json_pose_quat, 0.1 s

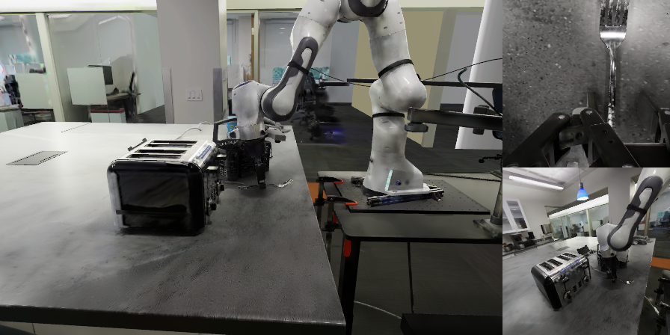R 448 78 14, -19 -1 -98, -12 99 1, 42. Camera 454 1130 415, 3 -95 -31, -100 -3 0
{"arm": {"position": [0.448, 0.078, 0.014], "rotation": [0.094, 0.063, -0.994, 0.000], "gripper": 0.042}}

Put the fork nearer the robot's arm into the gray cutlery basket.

{"arm": {"position": [0.456, 0.075, 0.012], "rotation": [0.095, 0.066, -0.993, 0.005]}}
